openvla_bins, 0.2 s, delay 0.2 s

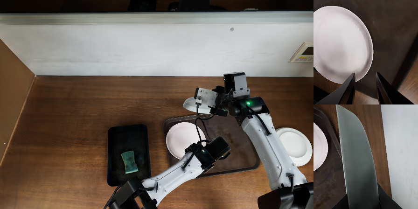R 214 -20 804, -19 -13 97, 20 -98 -9, 16. L 156 218 832, 5 18 98, 41 89 -18, 29. Camera 933, -2 -48 -88

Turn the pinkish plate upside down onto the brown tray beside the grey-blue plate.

128 125 128 132 130 126 0 131 131 129 124 123 133 76
